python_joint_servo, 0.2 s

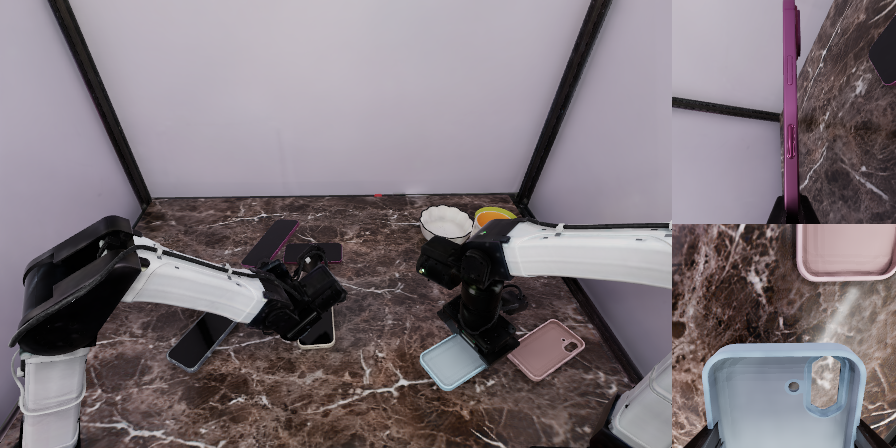R joints 48 91 60 -65 9 106, 188 -249 73, 2 -17 -99, -87 -48 6, 75. L joints -60 116 69 -18 -78 10, 341 142 125, 89 41 -19, -5 -33 -94, 8. Camera -174 -5 666, 77 0 -64, -1 -100 -1
right.servo_j([0.833, 1.581, 1.043, -1.132, 0.150, 1.847])
right.gripper.move(0.075)
left.servo_j([-1.053, 2.030, 1.212, -0.308, -1.369, 0.176])
left.gripper.move(0.008)

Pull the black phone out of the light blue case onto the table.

right.servo_j([0.880, 1.537, 0.957, -1.043, 0.135, 1.875])
right.gripper.move(0.055)
left.servo_j([-0.949, 2.101, 1.280, -0.469, -1.259, 0.049])
left.gripper.move(0.000)
